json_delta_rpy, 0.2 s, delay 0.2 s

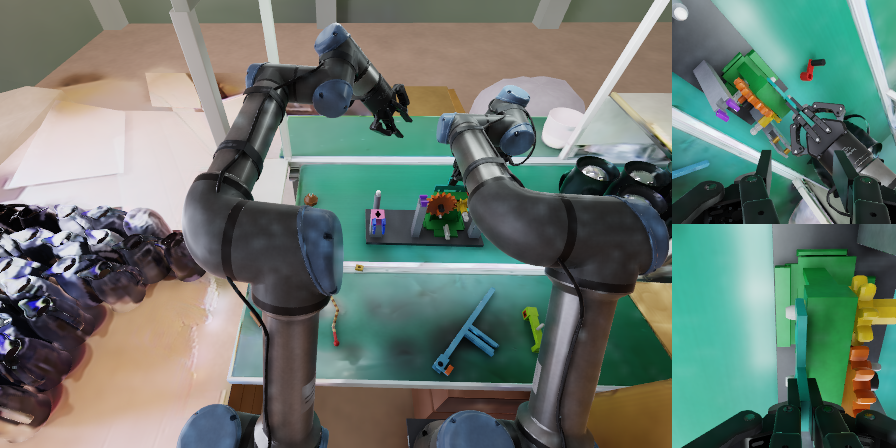R 734 -353 173, 1 26 -97, -100 1 -1, 7. L 707 -158 393, 13 -62 -77, 71 -49 51, 44. Camera -85 -1 914, 65 2 -76, 3 -100 -1

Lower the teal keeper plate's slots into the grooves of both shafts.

{"right": {"position": {"x": -0.7, "y": 0.1, "z": -2.1}, "grip": 0.00}}
